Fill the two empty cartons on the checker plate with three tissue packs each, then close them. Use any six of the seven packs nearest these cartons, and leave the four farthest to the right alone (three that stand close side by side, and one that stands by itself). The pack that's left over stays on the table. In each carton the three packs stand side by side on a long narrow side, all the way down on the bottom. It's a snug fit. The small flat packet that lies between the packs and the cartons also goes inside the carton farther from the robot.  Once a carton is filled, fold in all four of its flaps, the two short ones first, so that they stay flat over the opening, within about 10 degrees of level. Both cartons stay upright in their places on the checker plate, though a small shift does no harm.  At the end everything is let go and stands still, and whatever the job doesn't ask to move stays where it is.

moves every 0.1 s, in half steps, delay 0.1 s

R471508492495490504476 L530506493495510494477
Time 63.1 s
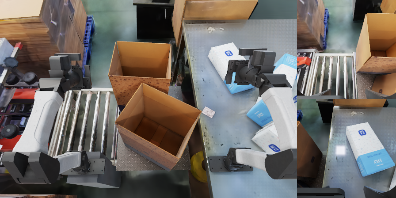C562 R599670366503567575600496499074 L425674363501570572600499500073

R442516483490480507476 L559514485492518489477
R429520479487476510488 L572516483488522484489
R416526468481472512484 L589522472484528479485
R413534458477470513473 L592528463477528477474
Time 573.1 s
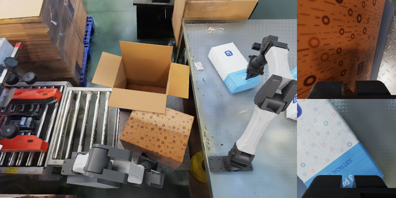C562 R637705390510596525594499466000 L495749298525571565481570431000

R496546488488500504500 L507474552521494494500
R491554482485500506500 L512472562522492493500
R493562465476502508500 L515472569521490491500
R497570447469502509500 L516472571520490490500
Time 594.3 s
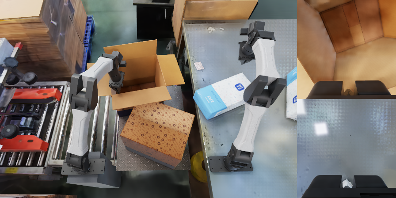C562 R631694408525588540596481480000 L458728383511599503599490489000

R516508485492480506500 L493384490531500501500
R518512481490474507500 L493382488533500500500
R525514476489470508500 L527416509534504495500
R522514476490468510500 L558462524530510490500
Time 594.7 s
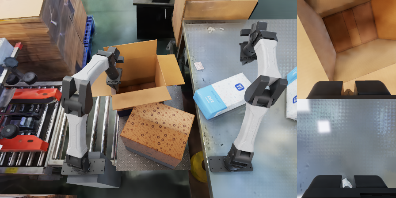C562 R632695407520589540598483488000 L458715380513598512599488489000

R517516477490466510500 L580496530528514487500
R515518476491464512500 L590504530525516483500
R513518478493462510500 L597504529524518479500
R513520475494462512500 L599504531525518476500
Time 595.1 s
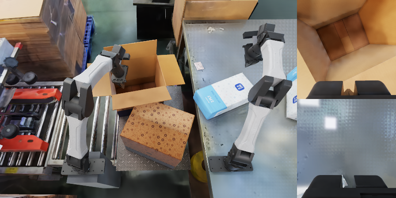C562 R636696404510591540599488503000 L468712383519596522597485481000

R512522473494462512500 L601506527525518476500
R511522472494460515500 L604510521522520476500
R509516473495462514500 L603512517519520476500
R509516476498462514500 L604512511517520477500
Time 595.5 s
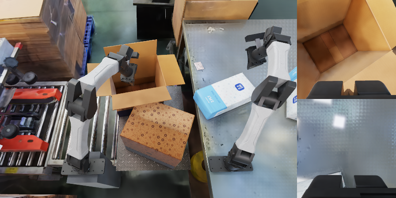C562 R640697401498592539598493519000 L482711386532590529593477470000

R509516478501462514500 L604510509516520475500
R510518480502462513500 L605506506518520474500
R510520480505462514500 L607502502518522474500
R507522480506462515500 L607500499518522474500
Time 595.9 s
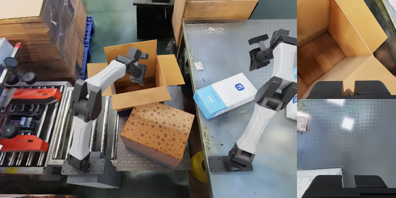C562 R642697399487591540594498535000 L496711386545584531586469459000

R506524478505464516500 L604502494516522475500
R503522478508464517500 L604502489516522475500
R501522479510466517500 L604498484518522474500
R501524482510466517500 L602494483518524474500
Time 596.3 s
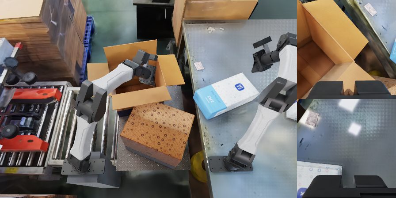C562 R645698396474587542587502549000 L511710385557576531577463448000

R500522480510468517500 L600494477515524474500
R501516482515468516500 L599496472513524475500
R500520483516468518500 L595496470513524475500
R500526483516470518500 L596492465513524475500
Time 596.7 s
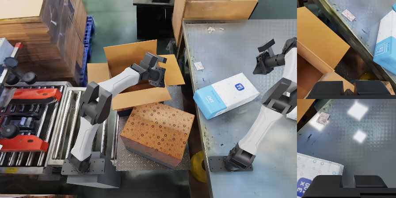C562 R647699394463582544579503562000 L525708381569567528566458438000

R498526481517472520500 L595488460515526474500
R496530481516474521500 L593486457515526474500
R496530481519474521500 L589486452514526472500
R495528484521476521500 L587488449512526473500
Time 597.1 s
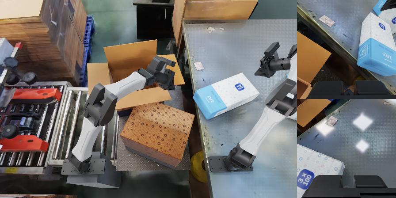C562 R648699392452574547570501571000 L538706375579557522553455428000

R495526484521478521500 L583492447512526476500
R496524485523480520500 L580494440512526476500
R496522488524482522500 L577492436512528476500
R495520486523484520500 L571488438512526476500
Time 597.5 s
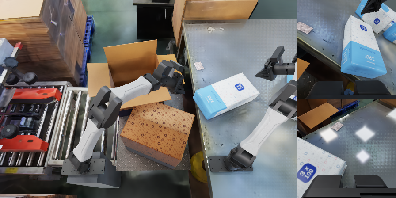C562 R650700391440562551563496578000 L551703366588546513536454419000

R494520489518488517500 L553492455508520481500
R493518490516492515500 L543496460508516484500
R494516492514494515500 L536500465506514485500
R496516491512496513500 L535500466506512485500
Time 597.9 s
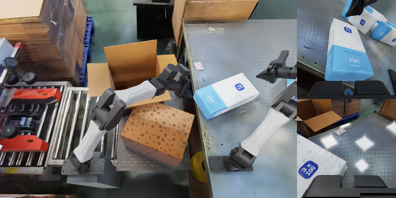C562 R650701390435554554560493580000 L558700360592539506525454415000

R500512493512496509500 L531502464506512488500
R500516493509498508500 L526506465504512489500
R500514493506498508500 L521512469504510492500
R498516491506498508500 L519514473502508493500
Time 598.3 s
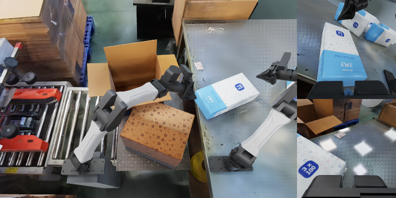C562 R651700390433548556559489580000 L562698357594534503518455413000

R498516491504498509500 L518516474504508495500
R500518490504498509500 L517518472502508496500
R498520491502500509500 L517516472502508496500
R500520493500500507500 L513516478502506496500
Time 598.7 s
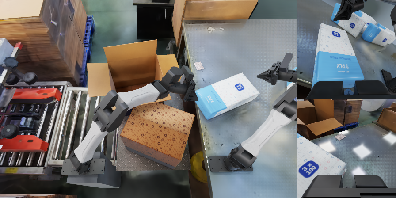C562 R651700390431545557558486580000 L563698354595532500515455412000

R498520494 L510514483502504496500
R498520494 L508514487
R500520493 L506516488
R501514494 L506516488
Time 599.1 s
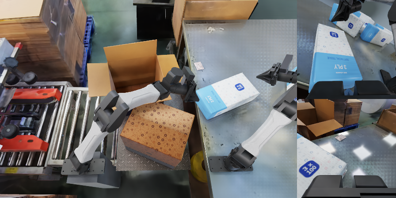C562 R651701389431543557558487580000 L564697354595531499514455412000

R500508497 L506518488
L506516488
L503512490
R501496502 L502506496
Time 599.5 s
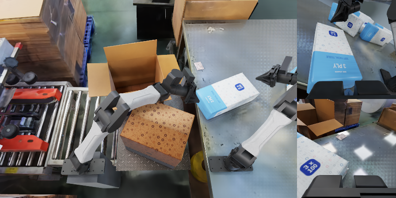C562 R651703388430543557559489580000 L565699352595530498513455411000

hold
L501496504
L500496503
hold
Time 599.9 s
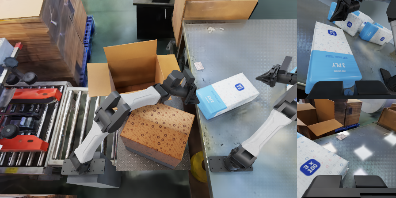C562 R650703388430543557559489580000 L565700352595530498512456411000

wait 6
L485502529490492507500
L471510555482486513500
L471510555479486516500
L453514571473480518500
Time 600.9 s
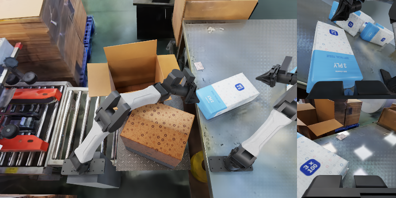C562 R650703388430543557559489580000 L565700354595531499515453413000

L443520573467476523500
L451522555470480520500
L449524551467480523500
L441526552463478523500
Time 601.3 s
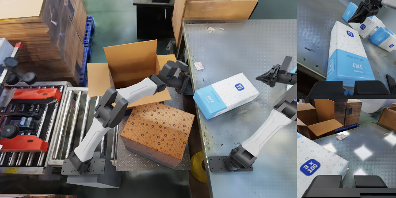C562 R650703388430543557559489580000 L558701366593537505527445421000

L450520540469480521500
L439520546466478521500
L432522549464474522500
L445518539469480519500
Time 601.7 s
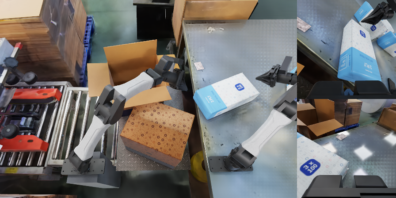C562 R650703388430543557559489580000 L551702374588546509539436434000

L436520541467476520500
L427522543464474522500
L441518532469478519500
L432518536467476520500
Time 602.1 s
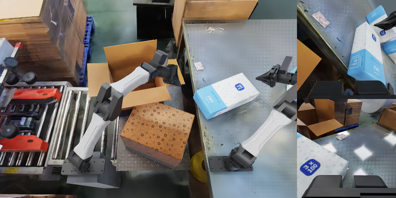C562 R650703388430543557559489580000 L544704381585552511549432446000

L422520536463472521500
L438518527469478519500
L428520527464474519500
L420522530463470521500
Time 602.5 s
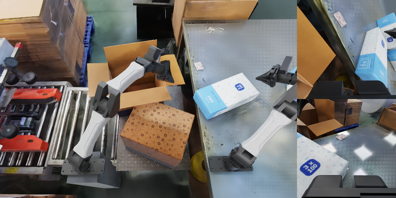C562 R651703388430543557559489580000 L534705388580559512558428463000

L436518518469476519500
L427520523466474518500
L418520524464470519500
L408524524459466521500
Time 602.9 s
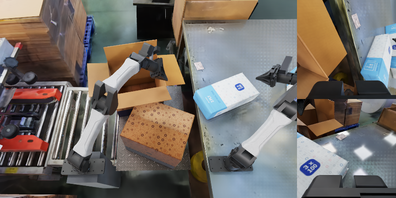C562 R651703389430543557559489580000 L527706392576564512564427478000

L399530526454462522500
L403546524454462522500
L409564516454464522500
L437556503464474519500
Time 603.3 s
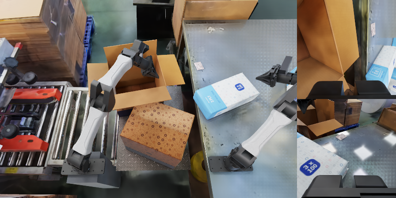C562 R651703389430543557559489580000 L514710398571570512570429502000

L471566495476484515500
L497572492488492511500
L510582493496494508500
L520590497502498506500
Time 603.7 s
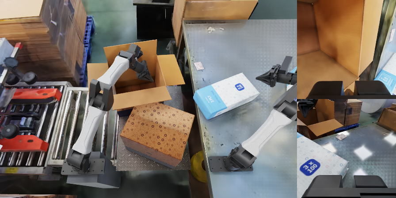C562 R651703389430543557559489580000 L508723397566575506573435520000

L531584501510500503500
L538572511516500501500
L534580512514500502500
L528594514510498503500
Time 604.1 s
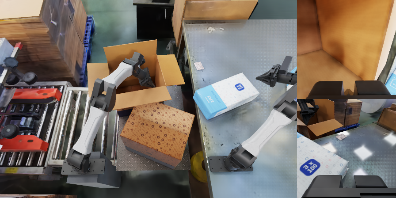C562 R651703389430543557559489580000 L513734395566575506573434518000

L518588511506496505500
L514558505506494505500
L516520501510494503500
L517496490510500500500
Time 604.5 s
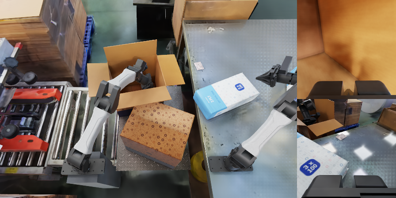C562 R651703389430543557559489580000 L514746394565576505574435519000

L518478481507504500500
L522462463503514500500
L526458435496522501500
L527458429496526501500
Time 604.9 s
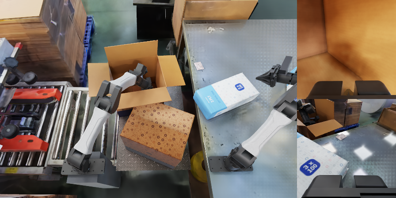C562 R651703389430543557559489580000 L515751390565576504574436519000

L524458426494528499500
L519458433496528498500
L514456439497526500500
L511454444499526498500
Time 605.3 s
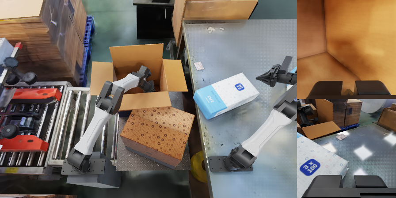C562 R651703389430543557559489580000 L518752384565576497576436514000

L510454447499526498500
L511454444499526498500
L511454439497526500500
L514454432493528500500
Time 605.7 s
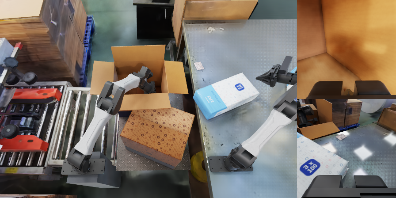C562 R651703389430543557559489580000 L518752382565576495576436507000

L514456426493530500500
L514458426490530500500
L516458428490528500500
L514458439491522502500
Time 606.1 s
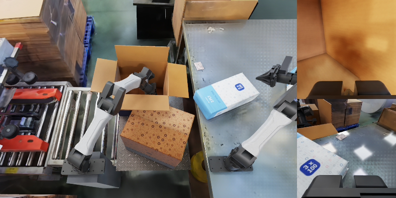C562 R651703389430543557559489580000 L518752378564576490577436501000

L513458455493514500500
L509458473497510500500
L505458484500508500500
L504456495500508500500
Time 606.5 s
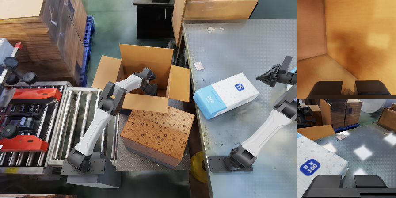C562 R651703389430543557559489580000 L518751376563576488577436499000

L502456509501506502500
L509444526504506499500
L515448536508506497500
L491434532506498501500
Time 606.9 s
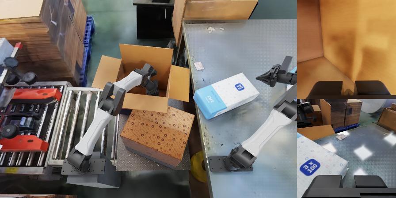C562 R651703389430543557559489580000 L522743382566575492575434494000

L465418524501490504500
L441394522502486506500
L428354544512480503500
L446356551520484500500
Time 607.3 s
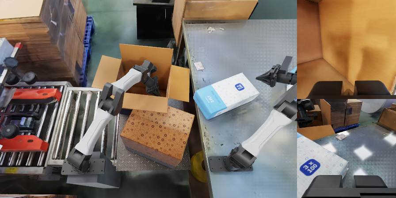C562 R651703389430543557559489580000 L517738384565576492576435499000

L443348561529482498500
L435358554528480501500
L418376547528478504500
L405380554531476504500
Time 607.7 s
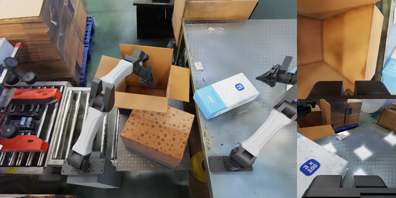C562 R651703389430543557559489580000 L510721390566575504575434498000

L426406548527480502500
L455430539524488502500
L483454523520494503500
L494468509514498505500
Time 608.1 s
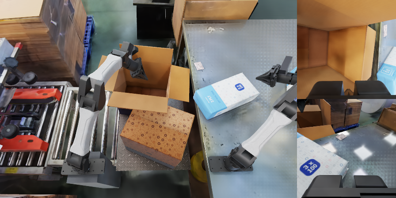C562 R651703389430543557559489580000 L499712396566574515575433501000

L496468505512498503500
L499464506512498503500
L499464506511500502500
L502464506511500502500
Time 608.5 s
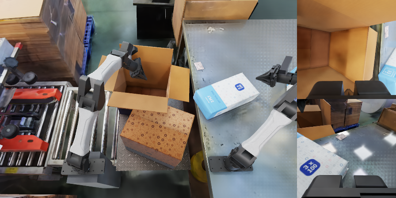C562 R651703389430543557559489580000 L499712397564575517576435501000

L501476504507500500500
L501488504
hold
L498506501
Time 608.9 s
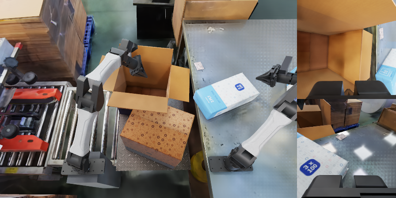C562 R651703389430543557559489580000 L499707397564574520576435498000

L500506500
L500506500
L500506500
L500506500
L500504500
L500504500
L500504500
L500504500
L500502470492506503500
L500500440486512505500
L501498412479518509500
L497494387473520511500
L496482375470522510500
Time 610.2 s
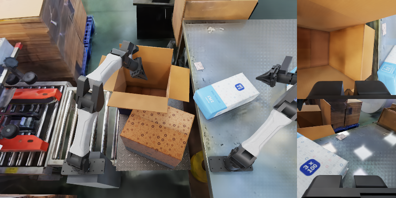C562 R651703389430543557559489580000 L499709392563576515577437498000

L490476374470522510500
L487476377472524509500
L485480374469524509500
L482484370467524510500
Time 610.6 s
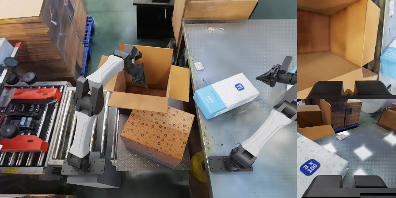C562 R651703389430543557559489580000 L499707378559581502581441496000

L483502375468526511500
L482518380471528512500
L482526393476526511500
L483544415482524513500
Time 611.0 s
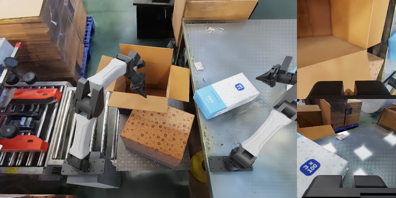C562 R651703389430543557559489580000 L498710363553584486584446493000

L487556437490522513500
L489544458496518511500
L489548473499514508500
L490556483502512509500
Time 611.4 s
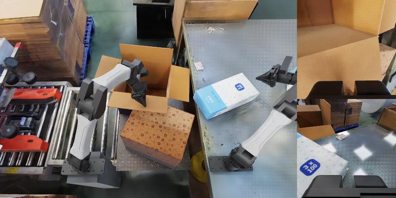C562 R651703389430543557559489580000 L497716354547585477585449486000

L488560484500512510500
L488560484498512511500
L489552486497508510500
L489550486494506509500
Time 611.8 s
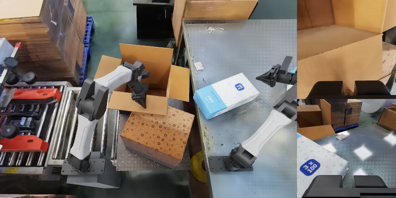C562 R651703389430543557559489580000 L497719354545586478585451482000

L485518486499506506500
L482486486505510504500
L487456490515514496500
L495426494524516492500
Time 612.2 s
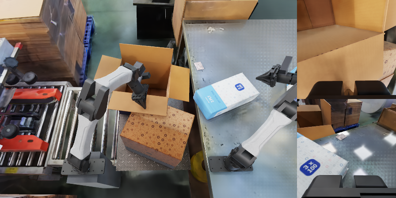C562 R651703389430543557559489580000 L497719354545587478584451478000

L521424501532520483500
L543436507534520479500
L568466514535522476500
L581486521533522475500
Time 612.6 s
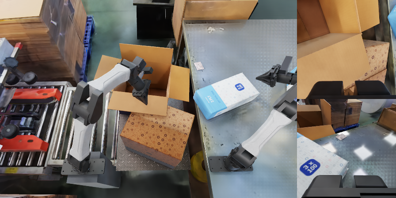C562 R651703389430543557559489580000 L502709355551585489577449462000

L563490520524516479500
L568490524525516476500
L578488526527516472500
L570490522521514474500
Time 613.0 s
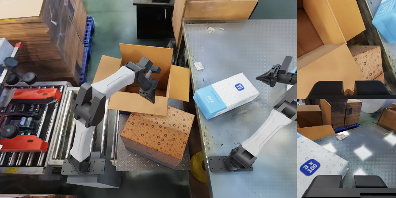C562 R651703389430543557559489580000 L511708358558581496569448450000

L583490517521518471500
L591494514523520470500
L576500515518516474500
L584506509518518474500
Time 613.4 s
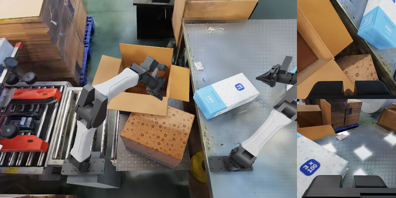C562 R651703389430543557559489580000 L521705359566575501560448440000

L588508506518520474500
L576510505515518476500
L584504499516520475500
L589500495518522471500
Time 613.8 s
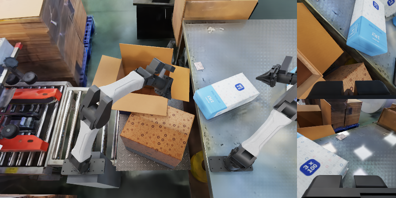C562 R651703389430543557559489580000 L531704360574567504550448431000

L576502498516520475500
L581502491515522474500
L588500486517522472500
L574502489515520476500
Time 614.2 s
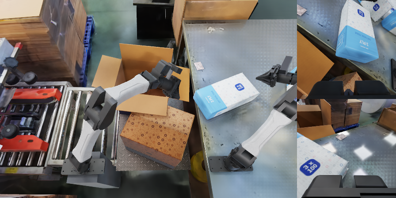C562 R651703389430543557559489580000 L542702359582557504538450422000

L576502480516520475500
L571500478513520475500
L568502481513520475500
L549510485510516483500
